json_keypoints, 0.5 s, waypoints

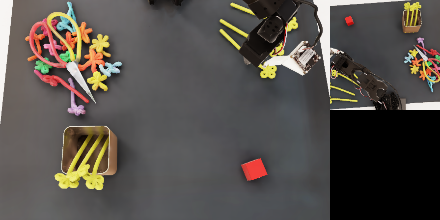R 132 179 15, 1 -1 -100, 74 -67 1, 18. Camera 385 14 561, -24 -1 -97, -4 100 0
{"arm": {"points": [131.5, 180.2, 134.9, 118.2, 191.6, 14.7, 146.5, 166.1, 15.2]}}

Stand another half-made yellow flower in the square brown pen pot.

{"arm": {"points": [130.6, 182.3, 128.5, 126.4, 191.4, 8.4, 141.9, 177.9, 8.6]}}
